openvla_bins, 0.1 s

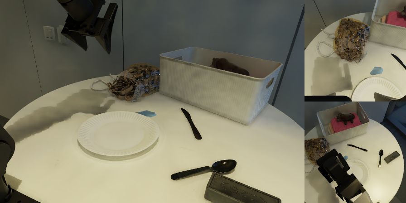R -152 -142 563, 27 32 91, 91 21 -35, 74. Camera 342, 4 -90 -43

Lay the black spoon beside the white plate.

131 135 126 126 125 130 176
